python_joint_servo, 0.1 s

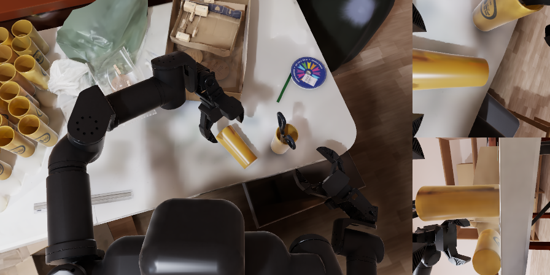R joints 39 -23 -24 -108 144 17 -53, 322 -314 97, 77 64 1, -64 77 0, 94. L joints 90 171 70 -66 36 -6 -70, 403 -98 78, -41 -34 -85, -62 78 0, 94. Camera 59 -22 1138, 30 -1 -95, -3 -100 0
right.servo_j([0.686, -0.404, -0.418, -1.889, 2.520, 0.304, -0.931])
right.gripper.move(0.094)
left.servo_j([1.568, 2.979, 1.223, -1.148, 0.623, -0.112, -1.218])
left.gripper.move(0.094)

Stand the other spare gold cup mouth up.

left.servo_j([1.582, 2.986, 1.225, -1.137, 0.611, -0.115, -1.214])
